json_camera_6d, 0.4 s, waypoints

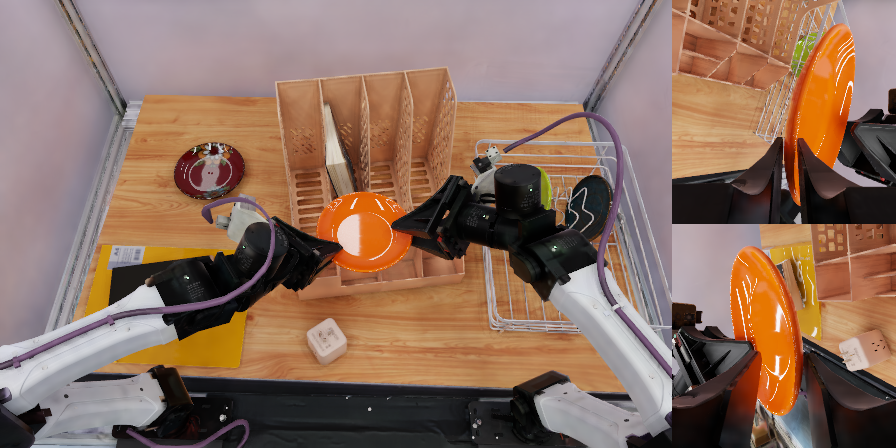R 110 7 810, -72 -21 66, 49 52 70, 34. L -10 39 809, 49 -37 79, 40 -71 -58, 7. Camera 961, -1 -52 -86
{"right": {"position": [0.110, 0.007, 0.810], "rotation": [0.491, -0.827, 0.275, 0.489, 0.523, 0.698], "gripper": 0.034}, "left": {"position": [-0.010, 0.039, 0.809], "rotation": [-0.771, -0.604, 0.200, 0.404, -0.708, -0.580], "gripper": 0.007}}

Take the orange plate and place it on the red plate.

{"right": {"position": [0.111, 0.011, 0.814], "rotation": [0.489, -0.824, 0.287, 0.490, 0.531, 0.691], "gripper": 0.036}, "left": {"position": [-0.006, 0.034, 0.806], "rotation": [-0.775, -0.598, 0.202, 0.382, -0.699, -0.605], "gripper": 0.000}}
